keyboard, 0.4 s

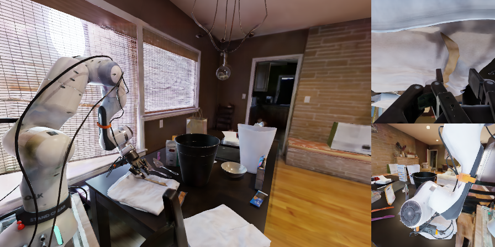R -228 501 836, 66 70 -27, 39 -1 92, 40. Camera 549, 1 20 98, 100 -3 0

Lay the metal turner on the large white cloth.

> d22 r17 w71 i13 e5 j25
